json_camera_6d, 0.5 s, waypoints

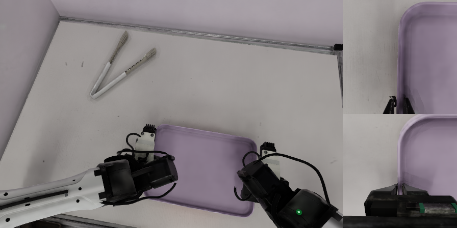R 231 180 651, 8 -3 100, -98 -16 7, 6. L -63 132 676, 10 -10 99, 98 16 -8, 6. Camera 758, -1 -37 -93
{"right": {"position": [0.231, 0.180, 0.651], "rotation": [-0.157, 0.987, 0.046, -0.984, -0.160, 0.074], "gripper": 0.006}, "left": {"position": [-0.063, 0.132, 0.676], "rotation": [0.146, -0.983, -0.110, 0.984, 0.156, -0.083], "gripper": 0.006}}

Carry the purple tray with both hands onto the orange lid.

{"right": {"position": [0.231, 0.182, 0.650], "rotation": [-0.156, 0.987, 0.039, -0.984, -0.159, 0.076], "gripper": 0.026}, "left": {"position": [-0.066, 0.131, 0.674], "rotation": [0.147, -0.983, -0.114, 0.985, 0.156, -0.078], "gripper": 0.026}}
